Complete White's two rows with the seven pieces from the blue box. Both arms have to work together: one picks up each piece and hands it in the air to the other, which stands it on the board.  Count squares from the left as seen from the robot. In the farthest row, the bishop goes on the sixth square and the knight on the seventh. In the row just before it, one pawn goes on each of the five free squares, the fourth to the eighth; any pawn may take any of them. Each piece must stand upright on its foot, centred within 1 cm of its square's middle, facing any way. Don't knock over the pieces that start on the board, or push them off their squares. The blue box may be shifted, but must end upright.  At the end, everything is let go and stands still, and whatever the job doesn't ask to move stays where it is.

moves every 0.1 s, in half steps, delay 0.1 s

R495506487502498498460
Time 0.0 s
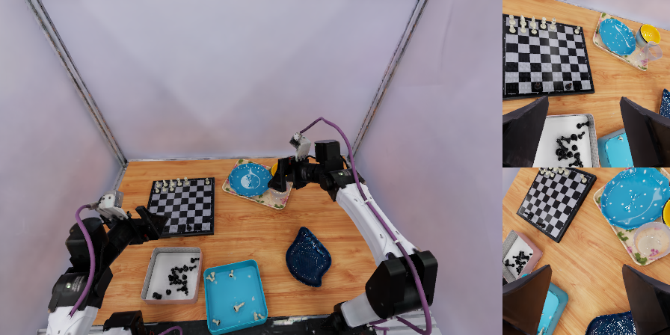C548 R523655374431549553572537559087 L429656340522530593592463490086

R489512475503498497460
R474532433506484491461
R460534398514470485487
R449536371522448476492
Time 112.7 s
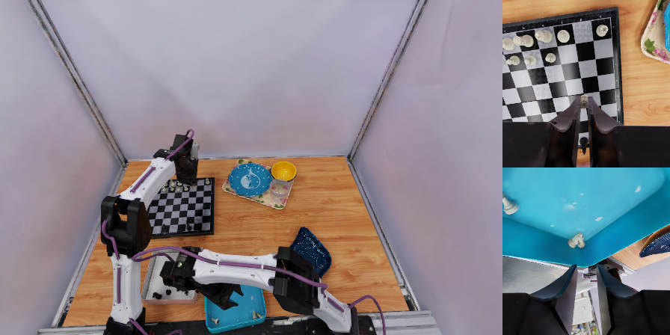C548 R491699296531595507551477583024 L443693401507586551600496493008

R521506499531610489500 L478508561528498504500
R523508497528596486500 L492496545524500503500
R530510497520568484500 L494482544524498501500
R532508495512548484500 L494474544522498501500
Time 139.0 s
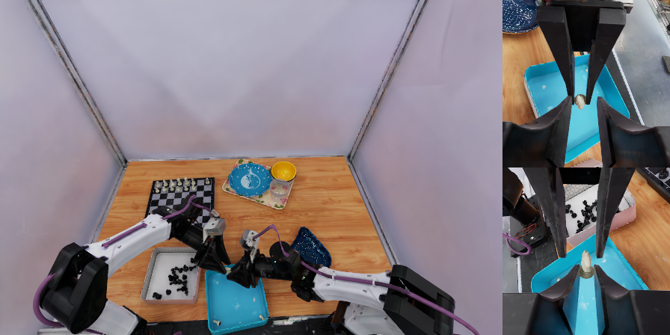C548 R484690311405527518527536589017 L485682312588529461473462411030

L507512506508500502500
L505512505506500501500
L505512505506500501500
L504508511508498502500
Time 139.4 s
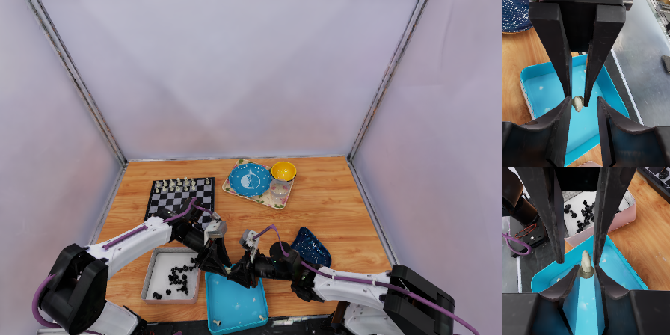C548 R484690311405527518527536589017 L486683311587528460473461412030

L503506513508498500500
L504506511508498500500
L504506511508498500500
L502506511508498502500
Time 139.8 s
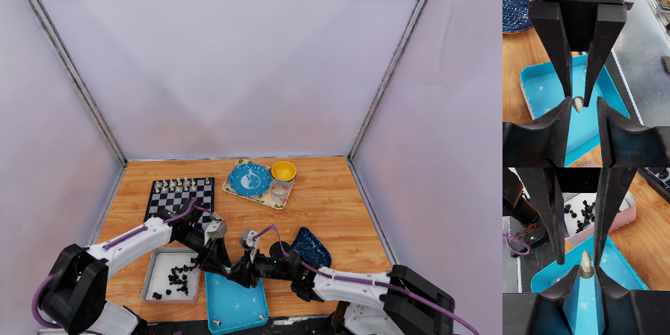C548 R484690311405527518527536589017 L486683311588528461473462412030

L502504509506498501500
L501504506
L499504504
hold
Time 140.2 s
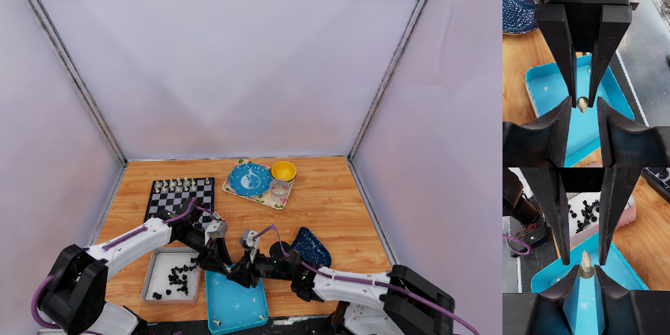C548 R484690311405527518527536589017 L486683312588529462473464411030

hold
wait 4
L498502498
hold
hold
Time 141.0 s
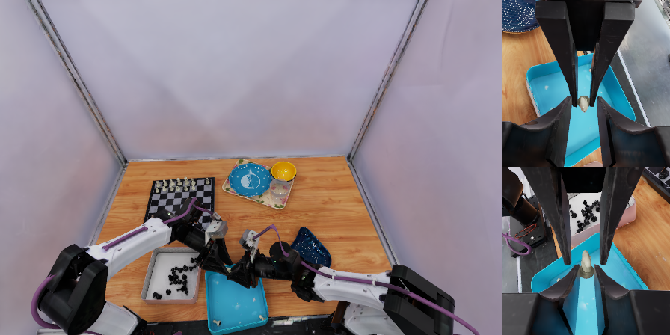C548 R484690311405527518527536589017 L486684312588530462474464410030

L500500500500500500476
L500498502500500500476
L500498502500500500483
hold
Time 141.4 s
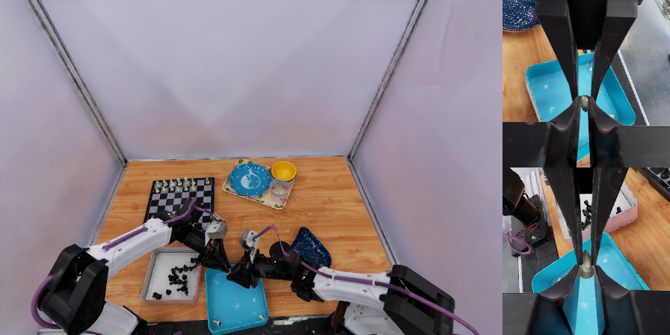C548 R484690310405527517527537589017 L486684312588530462474464410008

hold
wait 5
R502502502502502500514
R502502502502502500510
R502502502500502500507
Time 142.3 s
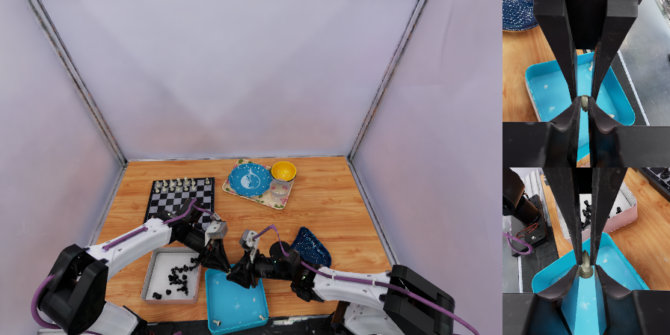C548 R484690311405527518527536589024 L486684311587530462474463411008

R500500498 L503498505
L503498505
L503498505
L503498503
L494494499500502500500
L485490494498504502500
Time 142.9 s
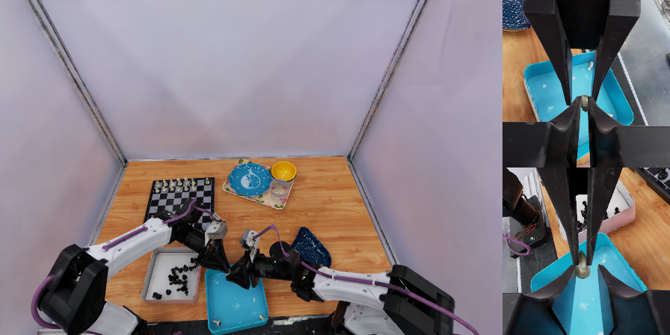C548 R484689311405527518528536589027 L486684311587530462474463411008

R513510497497500495500 L472474508
R526518494494500488500 L461464518495504503500
R546532480491500475500 L452472567493492505500
R561542469488500462500 L447484607494482509500
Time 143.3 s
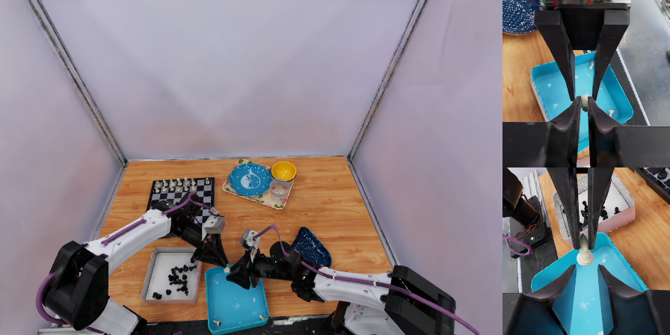C548 R484689311406528518528537589027 L483679315587531462473466410008

R562548463486500445488 L443504641493462515500
R556554462483498432488 L439516658495448521500
R548550462480496419491 L437522658498432528500
R548548460477494411500 L442522665499418533500
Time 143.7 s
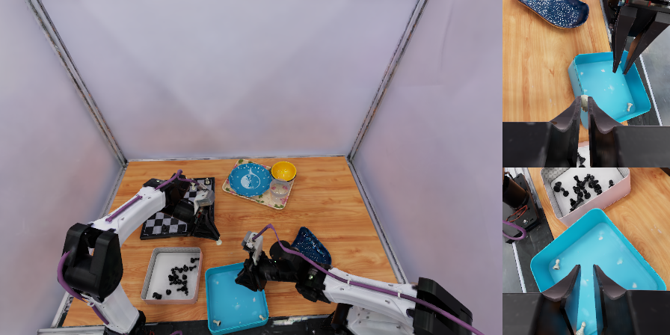C548 R490691308412543519536536586015 L476677334591534475488465407008

R555554457474494400500 L438522672500402537500
R566556456471494393500 L433518677501388539500
R572552453471494387500 L424514678503378540500
R577542452471494385500 L418512680505370542500
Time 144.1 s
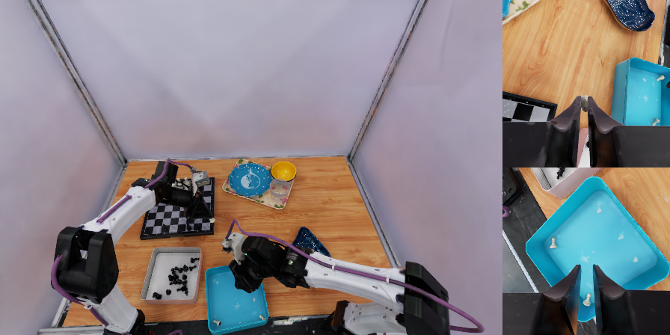C548 R490694305437577511548527584015 L468680359585551515535466413008

R573536451471494385500 L411516681507368543500
R573530449471496387500 L412514679509370543500
R569530450472498397500 L416508688511378542500
R565526451476500408500 L422508687511388540500
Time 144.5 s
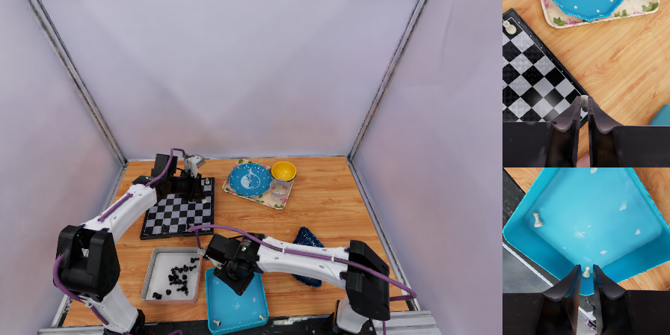C548 R491699301480598499554512583015 L457683382552566554581479446008

R562518455481500432500 L424508678511404533500
R556510460485500449500 L426508662510418529500
R551496467489500467500 L432514646512436521500
R540488476493502478500 L440522638513448515500
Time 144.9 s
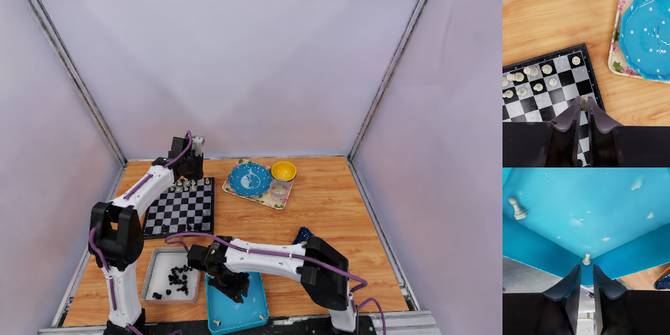C548 R494704297507599492555502583015 L451684409518569571598494481008

R531488482494502482500 L450548593510464510500
R528490484495502485500 L463570553505474507500
R528490486495500487500 L465566519501480506500
R526490485495500487500 L468548513505484505500
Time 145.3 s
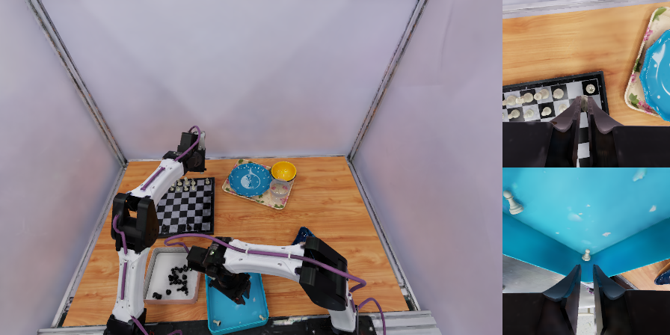C548 R495704296510599492556501583015 L449691420507569572600498493008

R526490485495500487500 L472530516507486504500
R521492488496500489500 L471520518507486504500
R514496493495500493500 L473510518509486504500
R509498496 L473508520509486504500
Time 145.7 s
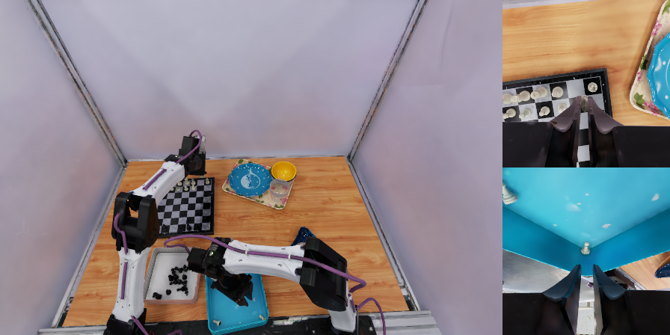C548 R498703295514599491556500583015 L448695420506570572600499493008

L473508518507488504500
L474510517507488504500
L476512515505488503500
R496502501 L483512511503492503500
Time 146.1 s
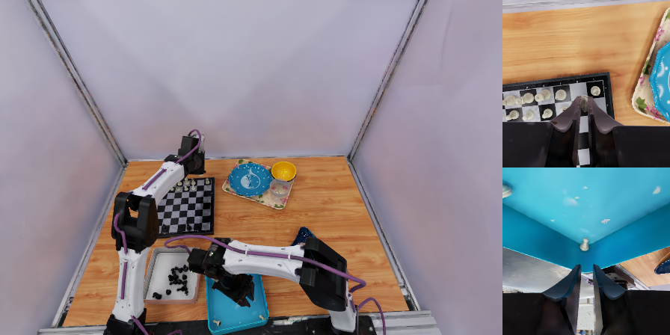C548 R499703294516598490555499583015 L446694421503568573600500496008

L492508506
hold
hold
L504498499
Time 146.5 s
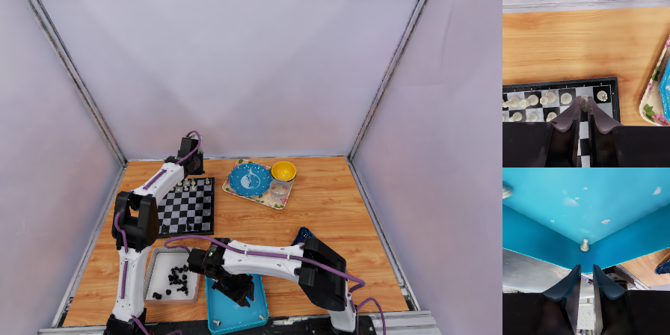C548 R499703294516598490555499583015 L444696423500567574600501500008

L503498497
L503498497
L503498497
L504498499
L504496499
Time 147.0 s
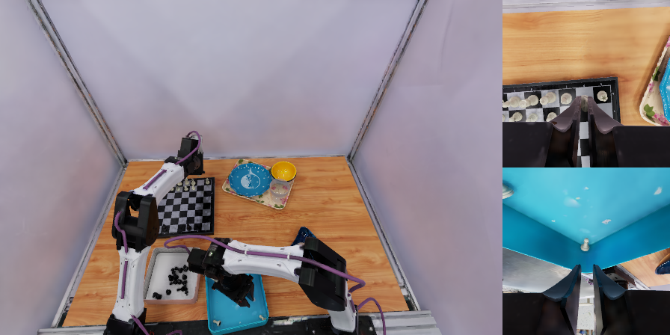C548 R499703294516598490556500583015 L444696423500567574600501500008

L502496498
L502496498
L504496499
L502496498
L502496498
L502496498
L502496498
hold
R503520497502500502500 L503506503502500498500
R504542493503500507500 L502514509
R513556487 L502524509
R526560483 L502532509
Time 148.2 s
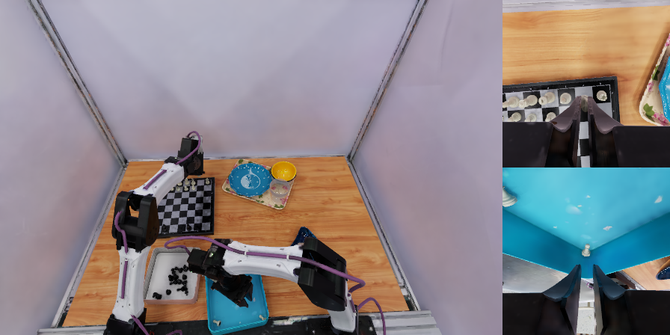C548 R498706294514599490556500583015 L445697423500567574600501499008

R522546483502500502500 L500542508
R516536483 L501548506
R514528485 L500546508
R516524485 L500544508
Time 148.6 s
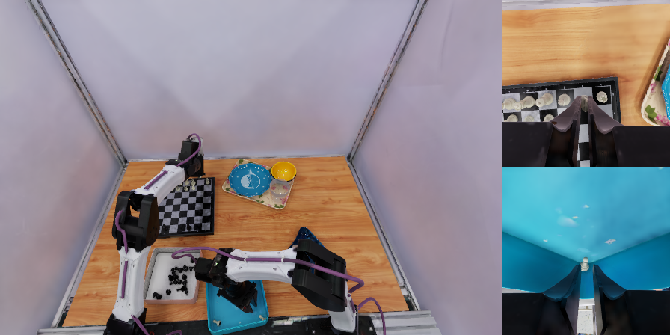C548 R502714292515598490555500584015 L445700423501567575600500499008

R518520486502504502500 L500540508
R518516486 L499538506
R513508487 L499532506
R516504485 L499532506
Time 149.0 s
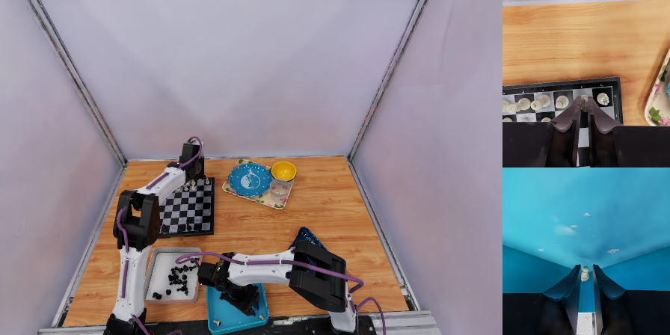C548 R503719291515598490554500584015 L445703423501567575600500499008

R518502486 L499532506
R518500486 L499528506
R520500486500504500500 L499532504
R518500486 L499534504
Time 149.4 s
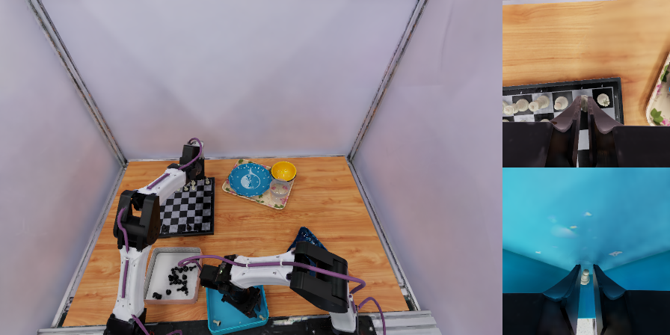C548 R504720291515598490554500584015 L445704423501566575600500499008

R522502486 L499534504
R524502485500504498500 L498536502498500502500
R520498486 L498534502
R517496489 L498528502
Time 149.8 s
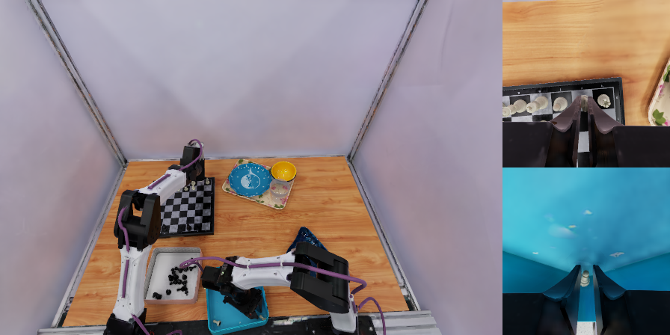C548 R506721290515598490554500584015 L445706423501566575600500499008

R515496489 L500524502
R516496491 L498524502
R517496489 L498524502
R515496489 L498522502
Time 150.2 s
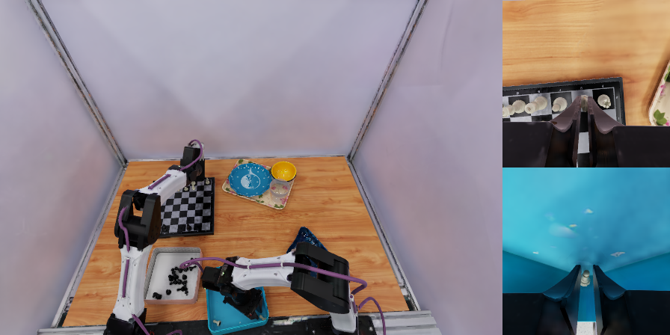C548 R506721290515598490555500584015 L445707423501566575600500499008

R514496491 L498516502
R505496495 L498504502
L499494504
L500494502
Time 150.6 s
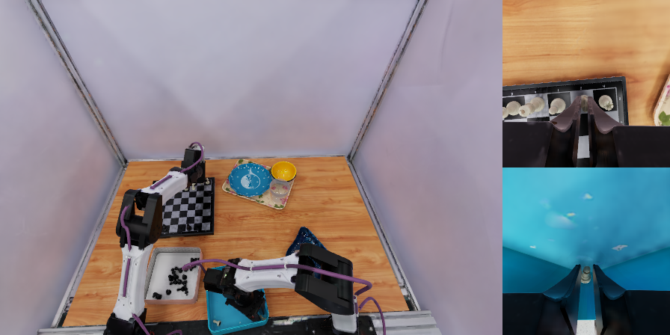C548 R507720288515598490556500583015 L445710423501567574600500499008

L498496502
L498496500
L498496500
L498496502
L498496500
L498496500
L498496500
L498496500
L500496500
L498496500
L498496500
L498496500
L500496500
L500496502
L500496502
R502504500 L500498502
R502506500 L500500502
R502506500 L500500502
R498506502
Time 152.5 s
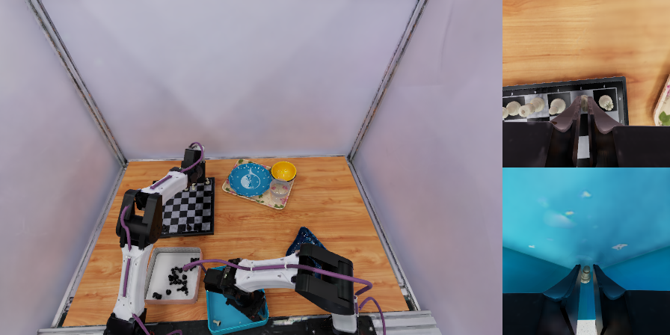C548 R508721288516598490556499583015 L445710423501567574600501499008

R496504501500498500490 L500500502500498500513
R496504501500498500490 L500500502500498500513
R495504503500498500495 L500500502500498500511
R495504503
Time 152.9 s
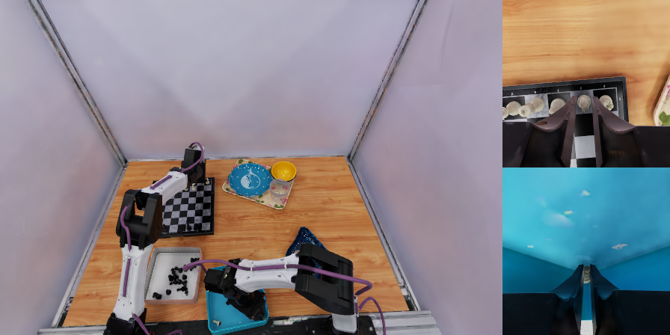C548 R508721288516598490556499583008 L445710423500567574600501499019

R495504503
R496504501
R496504501
R498490502 L501496496498500500500
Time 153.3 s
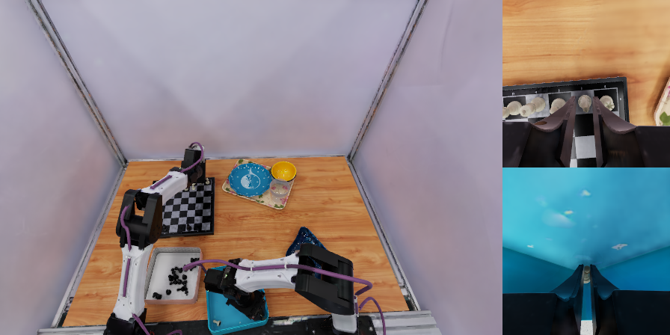C548 R508721288516598490556499583008 L445710423500567574600501499020

R498476502 L500492492494500501500
R498474502 L498464489494500501500
R495472503 L498432489494500501500
R482472516506500508500 L501400496498500500500
R467474529509500512500 L502378500502500498500
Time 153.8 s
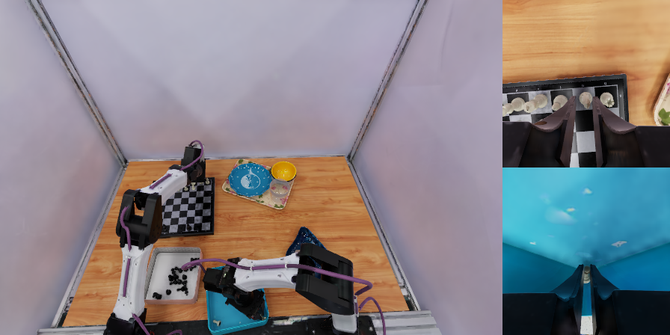C548 R507719288516598490555500583008 L444707422499569572600502499020

R448474546517500524500 L502388500505500497500
R436474557523500534500 L501406496507500497500
R434478565526500539500 L500436490
R431478570527502541500 L500456490
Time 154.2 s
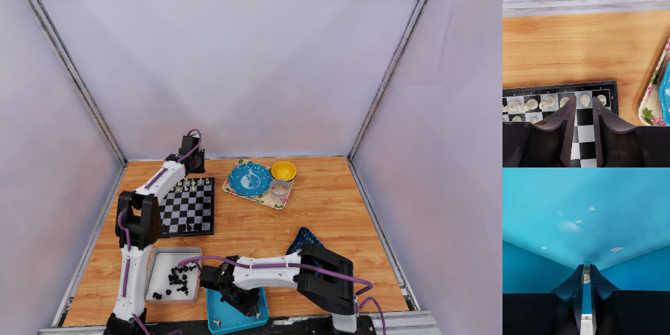C548 R502718291509599494554500584008 L445696424500568574600501499020

R443486559523502534500 L500462492
R461496546517504524500 L501460494
R477502530511502515500 L501460496
R491502522508504510500 L503458497
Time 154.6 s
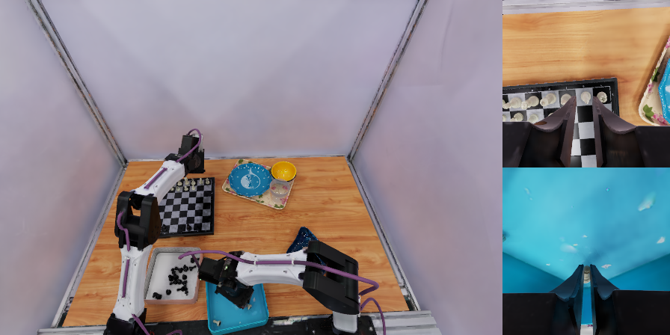C548 R495718297496600501554501584008 L445696423499569573600502499020

R498502518507504506500 L502460498
R503500515505504503500 L502464500
R503498515505504503526 L502478502
R503498515505504503526 L502496500
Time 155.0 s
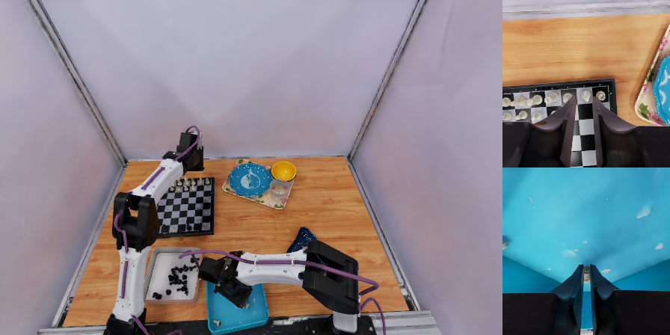C548 R494718298494600502554501584008 L445691423500567574600501499020

R503498515505504503520 L502510498
R501496515505504503500 L502516498
R500494510 L500514498
R497492505 L502514498
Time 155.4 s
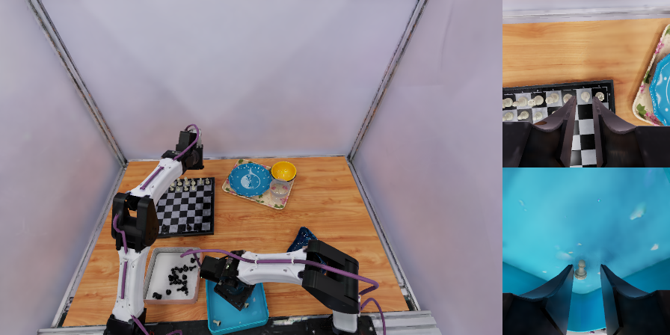C548 R495719299495600503555500584033 L445689423500566575600500500020

R498494502 L502514498
R498488500 L500514500
R500484500 L502512500
R504488499502506498500 L500512500
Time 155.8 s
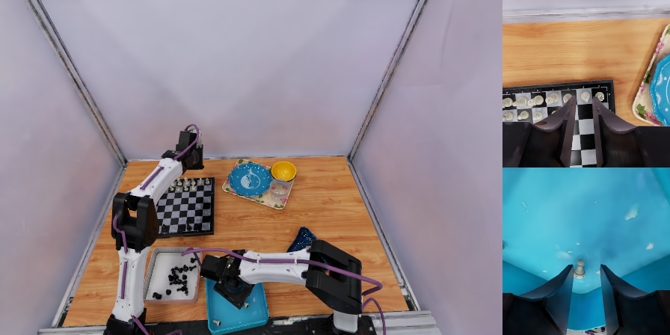C548 R495717300492600505555500584033 L445689423500566575600500500020

R506492499506512499500 L502512500
R516498491515524497500 L502512500
R527504480521532497500 L502512500
R531512474519530496500 L500512500
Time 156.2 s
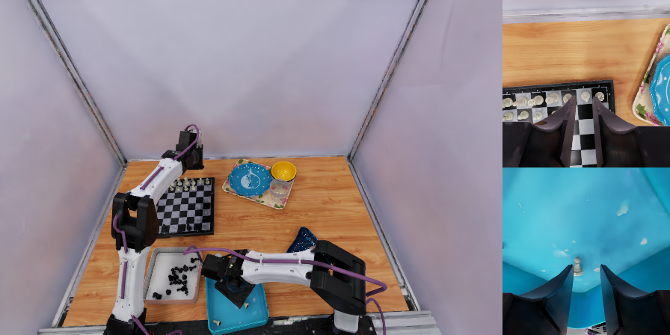C548 R496716301493599510560496580033 L445689423500566575600500500020

R523514470515522497500 L502512500
R519518478509514496500 L502512500
R518520486505510495500 L500510500
R516518491504506493500 L500510500
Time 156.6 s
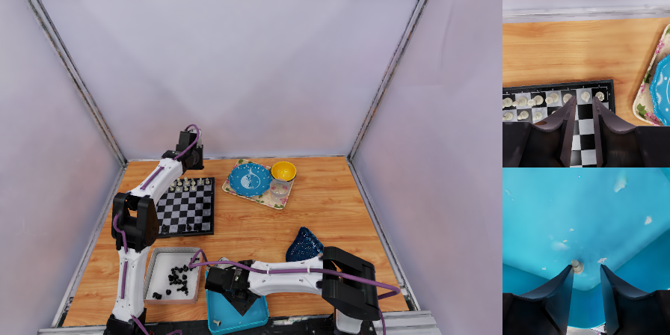C548 R498717297493598517566492575033 L445689423500566575600500500020

R514514493502504492500 L500504500
R503508495
R502508492
R502508492
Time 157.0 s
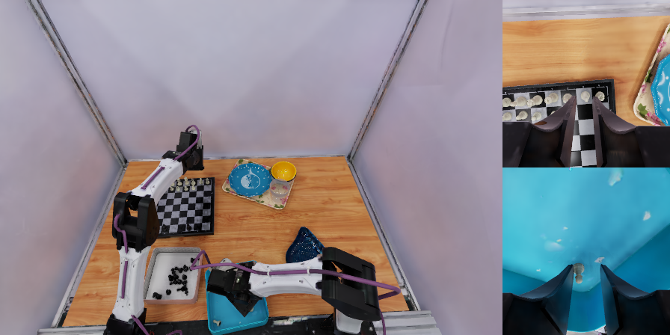C548 R500718297494598518568490573033 L445690423500567575600500500020

R502508492
R502508492
R503508495
R503506497
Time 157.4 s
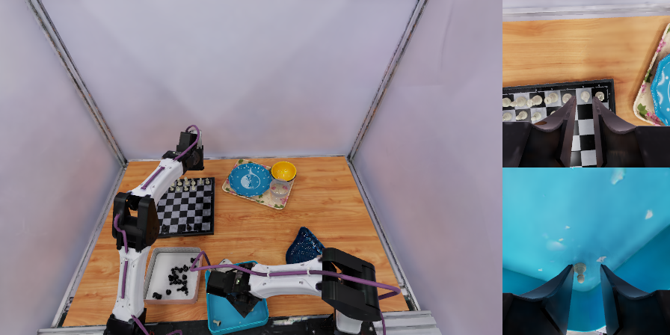C548 R500718296494598519568490573033 L445690423500567575600500500020

R504506499
hold
hold
hold
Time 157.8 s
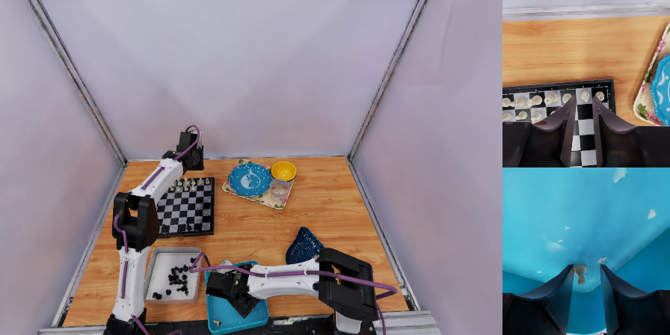C548 R500719296496598519568489572033 L445690423500567575600500500020

hold
R504496493496500499500
R507494485492498498500
R512486476482500498500
R514480466471502500500
R513476468471502502500
R508472473474502504500
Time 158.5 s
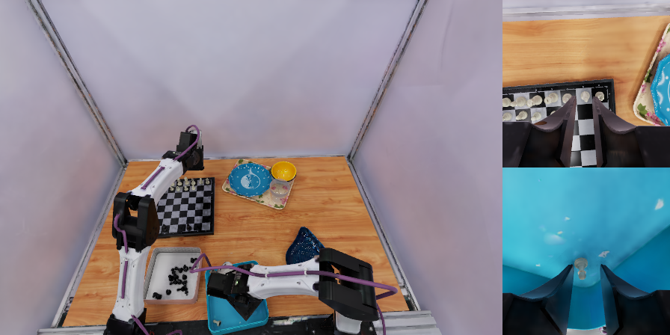C548 R502719293499599513568491573033 L445690423500567575600500500020

R502472484482502506500
R498472489488502508500
R494476492492500508474
R493478496494500509474
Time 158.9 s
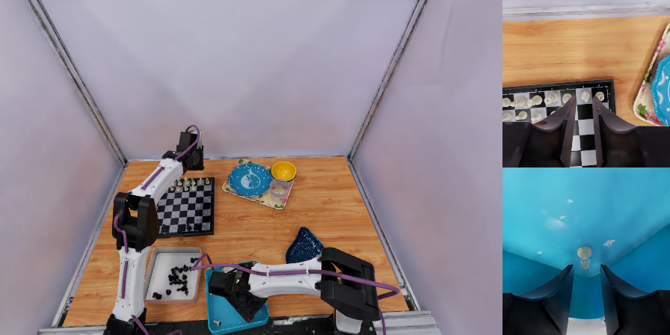C548 R504718291500600506568495573029 L445690423500567575600500500020

R492478498494500509482
R492478498496502509500
R492480498496502509500
R492482500496500507500
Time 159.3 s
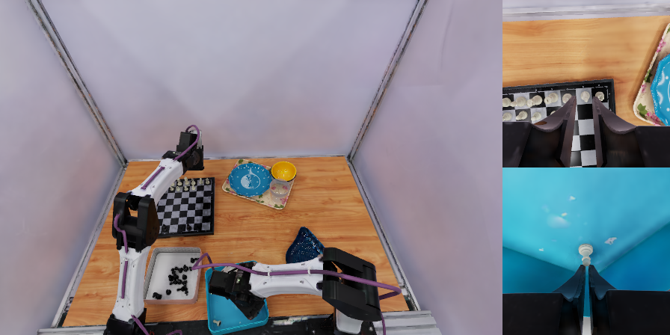C548 R504717290499600505568497573004 L445690423500567575600500500020

R496490501
R493498505
R488500509502498502500
R477500519506498508500
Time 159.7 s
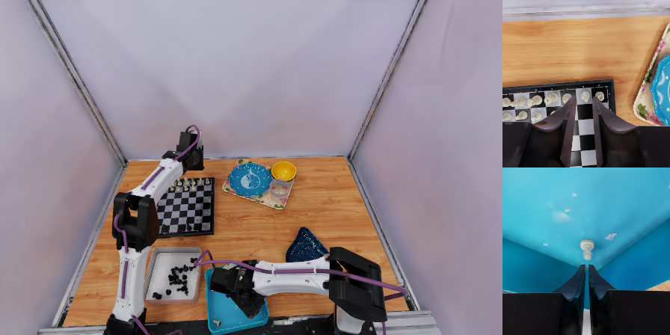C548 R503715291496600504569500572004 L445690423500567575600500499020

R469502526512498511500
R464504533517498516500
R457504537522498521500
R456506539524498522500
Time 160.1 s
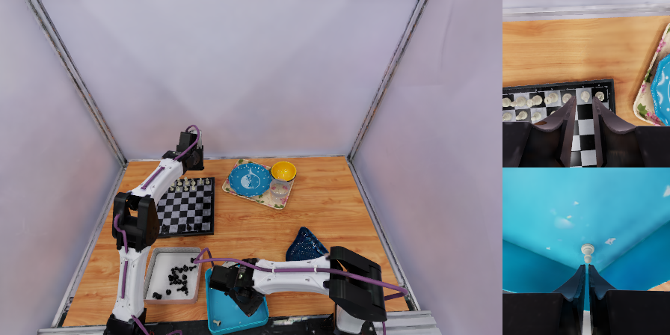C548 R501715292493600506569501572004 L445690423500567575600500499020

R460508540524498522500
R469516536519500515500
R483522529514500509500
R491520522511500505500
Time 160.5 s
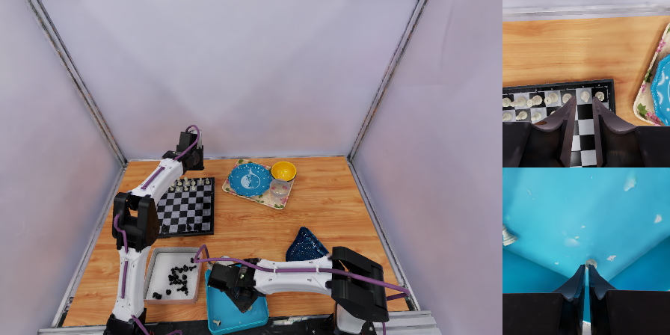C548 R496714296484598512569502572004 L445690423500567575600500499020

R496522518510498500500
R501520513509498498500
R502520511507498497500
R502520509507498497500
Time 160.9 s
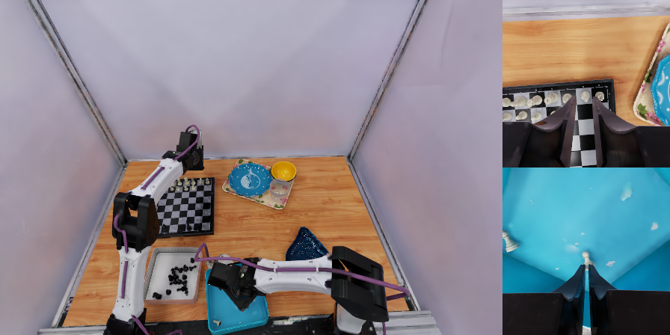C548 R495715297482597514569502572004 L445690423500567575600500499020

R502520509507498497500
R504520509507500497500
R505518505
R503510503
